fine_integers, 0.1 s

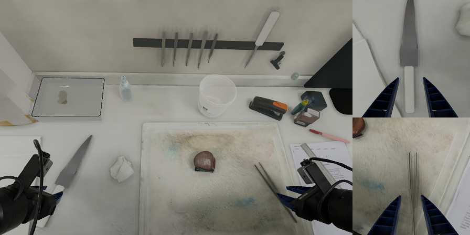R 222 -184 65, 36 23 -90, 43 -90 -6, 38. L 246 490 62, 33 -11 -94, -33 -94 -1, 45. Camera 143 201 722, 45 -9 -89, -4 -100 8
22235,-18411,6483,-28566,-6201,-6201,3776,24583,49048,6221,29962,-5101,5432,4459

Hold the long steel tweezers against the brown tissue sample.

22218,-18303,6432,-28546,-6232,-6221,3712,24510,49009,6071,29953,-5099,5396,4448
